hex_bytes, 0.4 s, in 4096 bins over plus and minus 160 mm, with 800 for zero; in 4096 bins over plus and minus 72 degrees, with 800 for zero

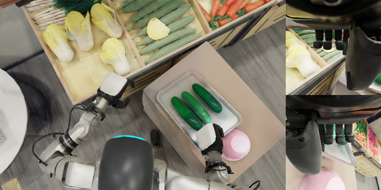R 295 945 -2, 30 95 -4, -47 18 86, 4, tips -54 93 172, -59 112 174, -53 90 120, -71 98 115, -89 105 108. L -51 904 191, 63 78 7, -33 35 -88, 44, tips -27 -72 187, -29 -133 195, -30 -90 129, -51 -94 125, -70 -100 123. Camera 1346, 0 98 20, 100 0 0

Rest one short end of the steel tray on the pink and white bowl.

71E5C48A37EB8037B6FFF80080080080080080080080080080080080080080080080080080080080080086B800800800800800800800800800800800800800800800
